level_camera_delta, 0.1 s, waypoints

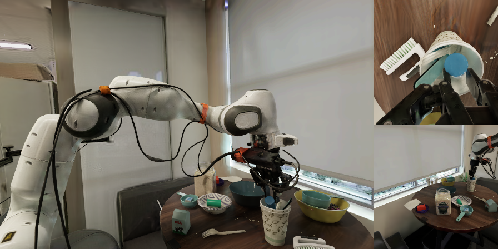R 266 275 575, 13 99 3, -54 4 84, 28. Camera 416, 0 5 100, 100 4 0

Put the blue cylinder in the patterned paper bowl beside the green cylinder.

R501474502500500500472
